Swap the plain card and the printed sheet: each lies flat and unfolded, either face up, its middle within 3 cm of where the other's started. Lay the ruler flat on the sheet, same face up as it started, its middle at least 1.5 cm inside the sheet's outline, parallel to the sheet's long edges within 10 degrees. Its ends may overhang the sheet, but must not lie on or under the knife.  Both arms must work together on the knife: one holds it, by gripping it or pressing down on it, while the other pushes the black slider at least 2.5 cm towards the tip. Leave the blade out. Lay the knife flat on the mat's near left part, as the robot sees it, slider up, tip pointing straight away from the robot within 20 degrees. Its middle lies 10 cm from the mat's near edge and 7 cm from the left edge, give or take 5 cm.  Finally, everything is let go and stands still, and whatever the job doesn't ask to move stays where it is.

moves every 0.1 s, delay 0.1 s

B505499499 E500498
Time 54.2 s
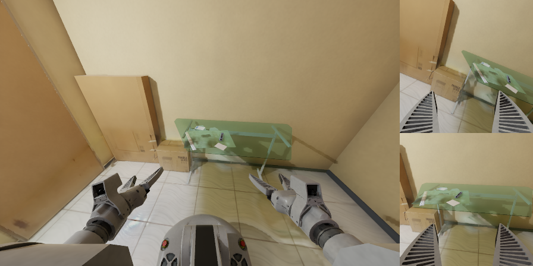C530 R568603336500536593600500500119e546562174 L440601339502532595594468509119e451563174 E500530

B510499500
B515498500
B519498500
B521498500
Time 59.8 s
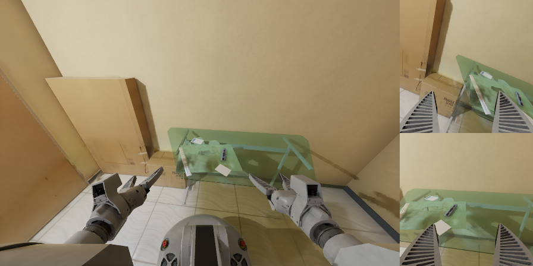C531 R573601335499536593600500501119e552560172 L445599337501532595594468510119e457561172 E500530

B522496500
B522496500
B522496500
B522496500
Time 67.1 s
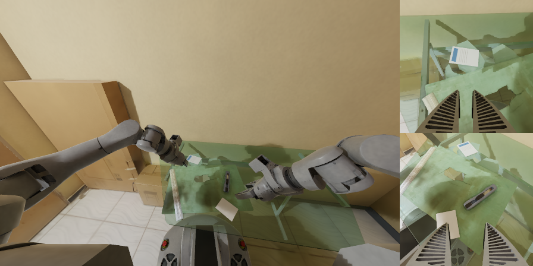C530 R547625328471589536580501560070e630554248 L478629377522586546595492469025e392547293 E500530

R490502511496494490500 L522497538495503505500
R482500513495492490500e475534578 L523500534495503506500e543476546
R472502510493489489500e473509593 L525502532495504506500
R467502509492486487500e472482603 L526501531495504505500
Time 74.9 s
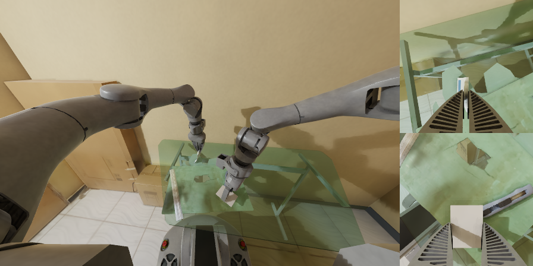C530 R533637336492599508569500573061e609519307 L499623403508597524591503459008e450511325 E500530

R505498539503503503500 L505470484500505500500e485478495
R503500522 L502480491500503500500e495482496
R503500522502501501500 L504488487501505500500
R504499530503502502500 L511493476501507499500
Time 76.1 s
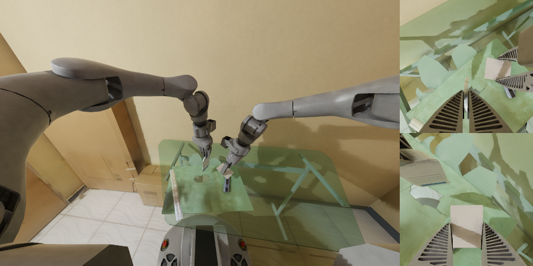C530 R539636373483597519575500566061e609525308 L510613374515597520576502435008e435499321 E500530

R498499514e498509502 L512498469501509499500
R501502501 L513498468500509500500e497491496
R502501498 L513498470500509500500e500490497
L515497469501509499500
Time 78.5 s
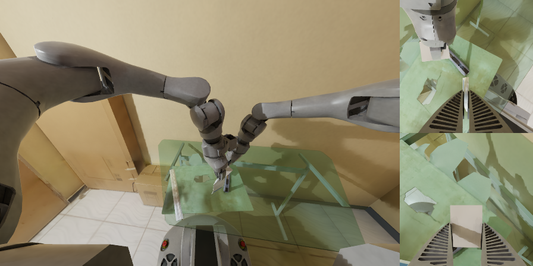C530 R538636377482596521576500565059e608527308 L523613338521597513550500413008e435493319 E500530

R500500500500500500495
R500500500500500500495
R500501500500500500495
R500500500500500500495
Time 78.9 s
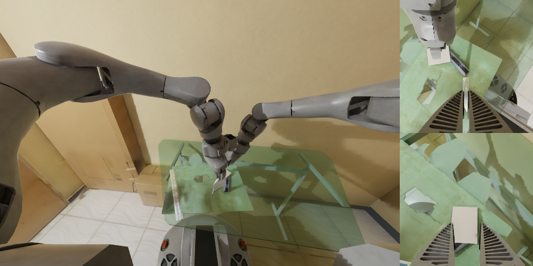C530 R538636377482596521576500565052e608527308 L523613338521597513550500413008e435493319 E500530

R499500500500500500495
R499500500500500500495
R500500500500500500495
R500500500500500500495
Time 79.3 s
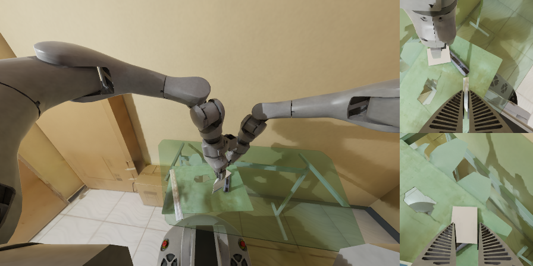C530 R538636377482596521576500565044e608527308 L523613338521597513550500413008e435493319 E500530

R499500500500500500495
R499500500500500500495
R499500500500500500495
R499500500500500500495
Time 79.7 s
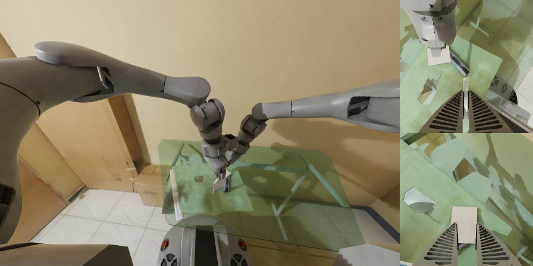C530 R538636377482596521576500565036e608527308 L523613338521597513550500413008e435493319 E500530

R500500500500500500495
R500500500500500500495
R500500500500500500495
R500500500500500500495
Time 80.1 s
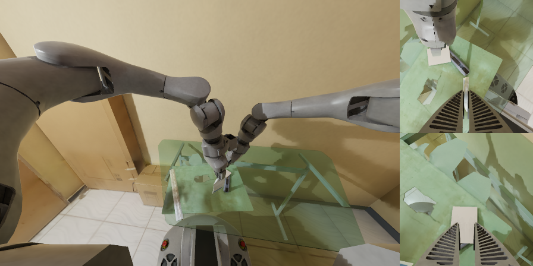C530 R538636377482596521576500565028e608527308 L523613338521597513550500413008e435493319 E500530

R500500500500500500495
R500500500500500500495
R500500500500500500495
R500500500500500500495
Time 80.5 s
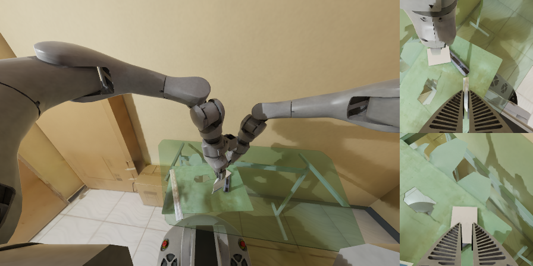C530 R538636377482596521576500565020e608527308 L523613338521597513550500413008e435493319 E500530

R500500500500500500495
R500500500500500500495
R500500500500500500495
R500500500500500500495
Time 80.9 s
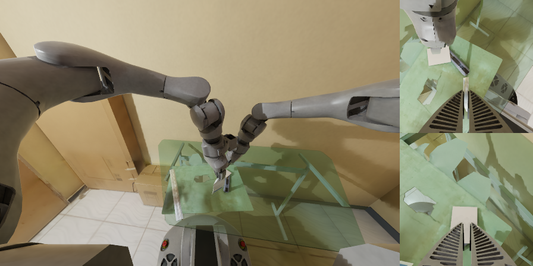C530 R538636377482596521576500565011e608527308 L523613338521597513550500413008e435493319 E500530

R500500500500500500495
R500500500500500500495
hold
hold
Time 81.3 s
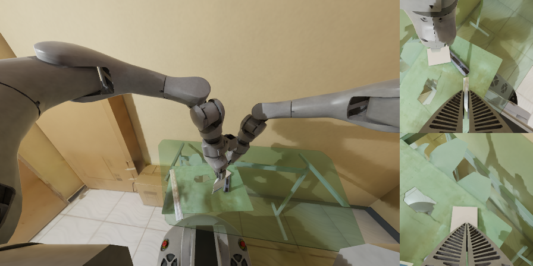C530 R538636377482596521576500565000e608527309 L523613338521597513550500413008e435493319 E500530

hold
R487500508501500501508 L504511494
R475500516501501501500 L507522489501501499500
R474501517501501501500 L507523488
R474502516502501501500 L509520484
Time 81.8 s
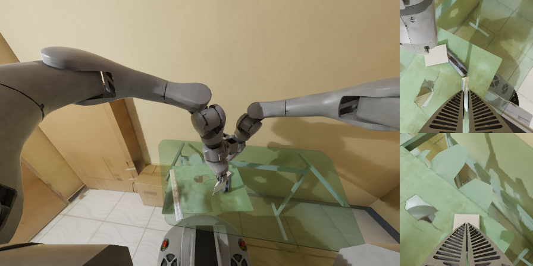C530 R533635381481596522576500565000e604527312 L525617336522597514549501413008e436495320 E500530

R470502518502501502500 L512518481
R466502520502501502500 L513519476e518502503
R477502513e484511509 L509513482e515496501
R477502512501501501500e483512508 L510511485
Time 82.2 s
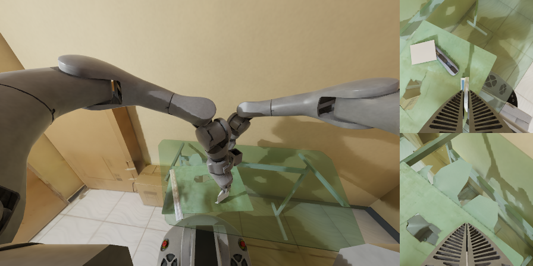C530 R522635388480595525577500563000e596529317 L528624330522597514549501413008e440498322 E500530

R476505514501501501500 L511516484
R469504517501501502500 L511522478
R478502512 L507516484e517500501
R476502512501501501500 L507517486e518499500
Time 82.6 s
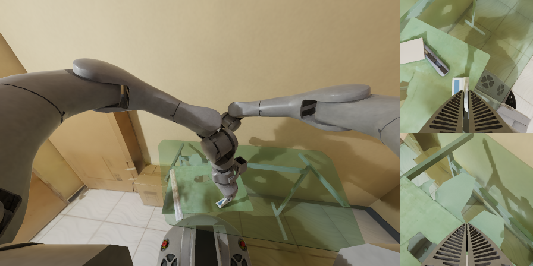C530 R513636394479594528578499562000e588533320 L532630324522597514549501413008e445500323 E500530

R471501516502502502500 L510518489
R465501519502501502500 L510523484
R478502511 L506516488
R477502511501500501500e477511503 L505515489e516502499
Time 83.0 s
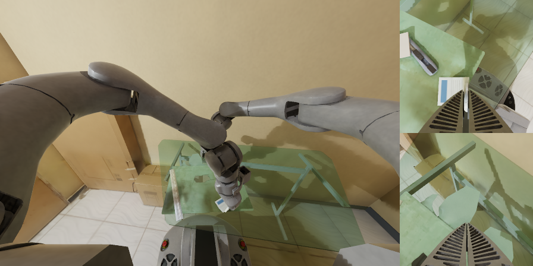C530 R503635401478593530580500561000e579535323 L535637319522596514549501413008e451502323 E500530

R473502516502501501500e471514503 L506518490e520502499
R479505509 L507512493
R481507507500500501500 L506509494
R480506511501501501500 L505511494
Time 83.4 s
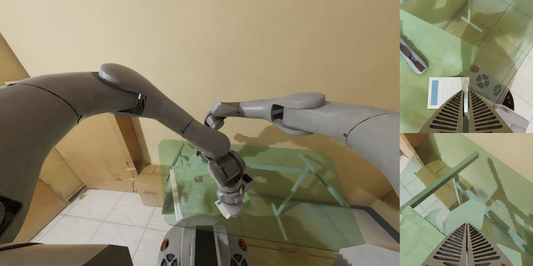C530 R495635406477592532580499560000e569538324 L537642315522597513549501413008e457503323 E500530

R481509509 L504511494e514501498
R483511507 L503509495e515497497
R490513504 L503503499500499500514
R497514501 L501501500500499500514
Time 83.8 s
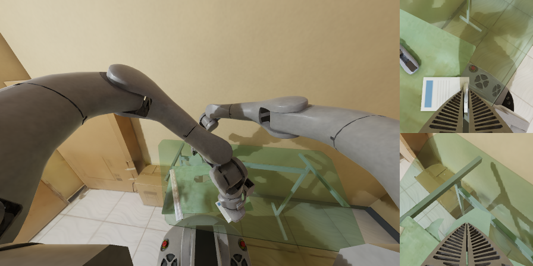C530 R488638410476591534581500559000e561541324 L538645313522597514548501412010e461504323 E500530

R500513500 L501501500500499500510
R501512500 Le507494497
R501510499e502508498 L500491500e504485495
R502509499 L500479501
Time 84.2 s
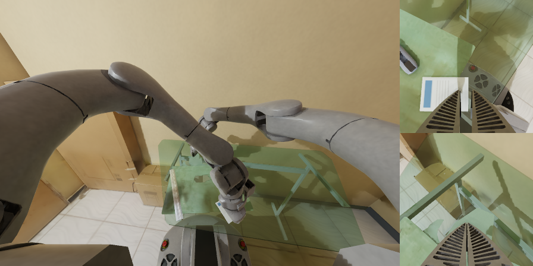C530 R488641410476591534581500559000e559543323 L538645313522597514549501413021e461502322 E500530

R501507499 L492472505500505501529
R502506500 L481472509501511502529
R501504501 L474481514502516503517
R500503500 L471491515501518503500
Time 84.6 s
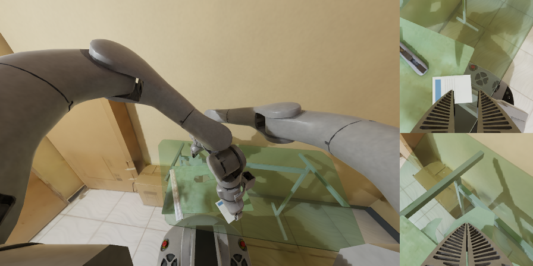C530 R488643410476591533581500559000e559544323 L534635315523597512539502408048e457493319 E500530

R500503500500500501540 L468498515501519504500
R501503500500500501540 L468500515501519504500
R501502500500500500540 L468501513501518504500e477500501
R500501500500500500539 L468502513501518504500e475502501
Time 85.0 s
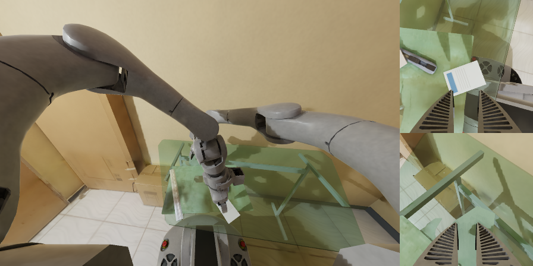C530 R488644410476591533581500559041e559544323 L523634321521597508512505401049e450489318 E500530

R500501500500500500529 L469503511500518503500
R501501500500500500513 L469503510500518503500
R502486498 L468502511500518504500
R504472495 L469500511501518504500
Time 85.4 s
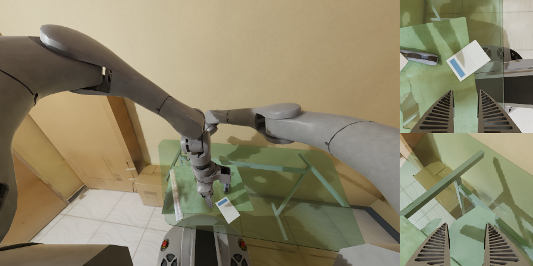C530 R488644409476591533581500559074e559544323 L511635326518598504484507401049e441489318 E500530

R503475498 L472500512501518503500
R503488501 L474499511500519502500
R501497500 L474499512500519502500e485494494
R500497500 L475499512501519502500e486495495
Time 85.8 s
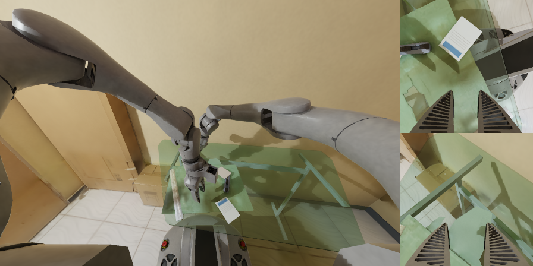C530 R489638409476591534581500559074e563541324 L498636332514599501458507409049e436485316 E500530

R500497500 L474500510501518502500
R500497500 L474499510500519502500
R500498500 L474498512500519502500
L474499513501519503500
